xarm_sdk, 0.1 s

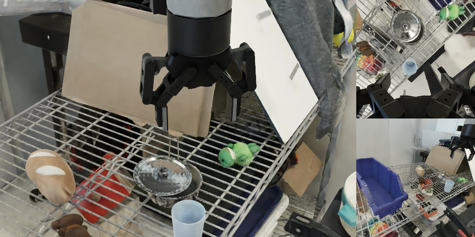R 504 -76 205, -2 0 -100, -65 -76 1, 85. Camera 210 364 558, 50 -67 -55, -80 -60 0
arm.set_servo_cartesian([504.5, -75.9, 204.8, 179.3, 0.7, -40.7])
arm.set_gripper_position(850)

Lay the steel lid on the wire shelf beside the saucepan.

arm.set_servo_cartesian([555.6, -99.4, 129.8, 179.6, 0.6, -40.8])
